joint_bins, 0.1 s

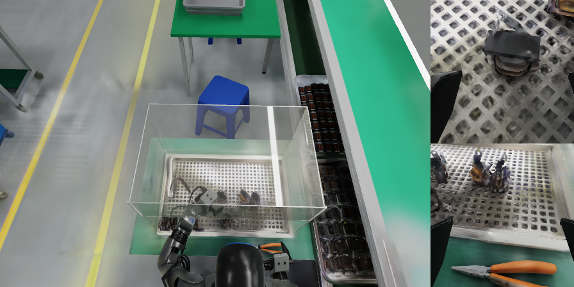R joints 50 -13 12 -44 7 -3 5, 158 -139 128, 94 15 -32, 15 -99 -2, 82. L joints -36 38 -24 4 -25 42 -22, 348 75 59, 53 -56 -64, -72 -70 1, 81. Camera 5 59 1163, 50 2 -87, 3 -100 -1

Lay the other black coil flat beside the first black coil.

128 128 128 128 128 128 128 255 128 128 129 127 128 129 130 254
